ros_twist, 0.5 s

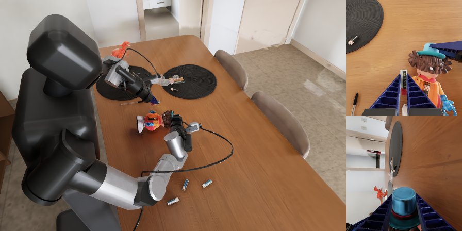R 455 170 69, 44 83 -34, 1 -38 -92, 46. L 374 273 135, 64 -7 -76, -9 -100 2, 13. Camera 147 -581 931, 24 65 -72, 93 -36 -1

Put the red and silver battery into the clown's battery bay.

right_twist: {linear: {x: 0.000, y: 0.000, z: 0.000}, angular: {x: 0.00, y: 0.00, z: 0.00}}
right_gripper: {position: 0.037}
left_twist: {linear: {x: -0.036, y: -0.050, z: -0.013}, angular: {x: 0.01, y: -0.05, z: -0.27}}
left_gripper: {position: 0.000}
